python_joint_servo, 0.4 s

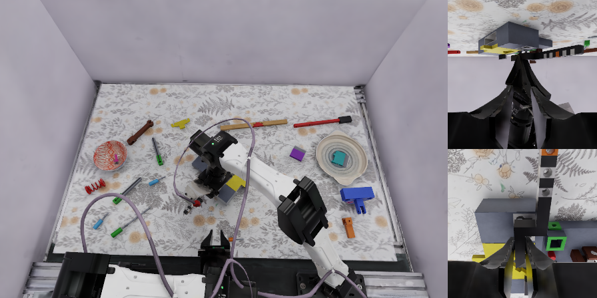R joints 48 132 118 -77 -17 -95, 288 42 79, -22 18 -96, 60 80 1, 12. L joints -94 92 61 -62 -40 84, 118 37 131, 65 1 -76, -1 100 0, 23. Camera -5 10 909, 46 2 -89, 2 -100 0
right.servo_j([0.841, 2.306, 2.068, -1.347, -0.296, -1.654])
right.gripper.move(0.012)
left.servo_j([-1.645, 1.613, 1.065, -1.082, -0.690, 1.469])
left.gripper.move(0.023)

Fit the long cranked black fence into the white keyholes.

right.servo_j([0.839, 2.306, 2.043, -1.325, -0.293, -1.657])
right.gripper.move(0.000)
